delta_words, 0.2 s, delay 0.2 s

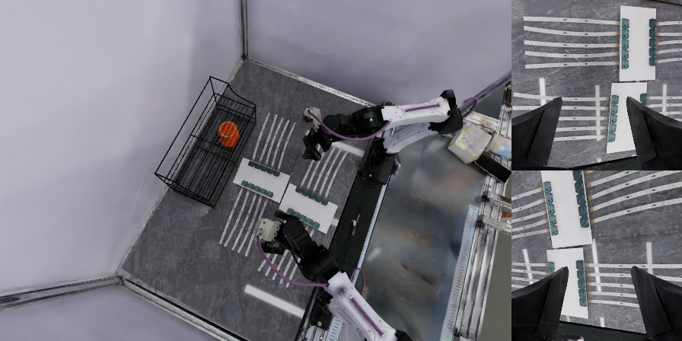R 204 952 396, -66 74 12, 47 29 83, 78. L 68 939 101, -58 68 46, 40 -26 88, 80. Camera 1142, 1 95 31, 100 -1 0

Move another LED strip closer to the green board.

R left 4 up 12 near 2 tipaway 4 ccw 3 tipleft 5 open 1 L open 1
